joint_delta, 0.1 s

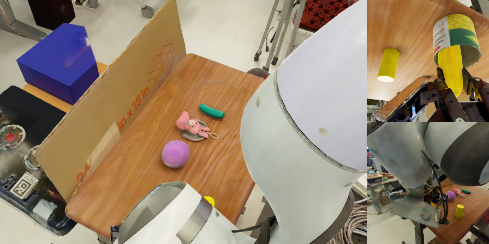R joints 41 30 -6 -122 -53 132 138, 504 204 78, 31 -55 -78, 86 52 -2, 28. Camera 283 453 797, 32 -53 -78, -85 -52 0

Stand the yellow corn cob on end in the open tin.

R501513499513497503513526
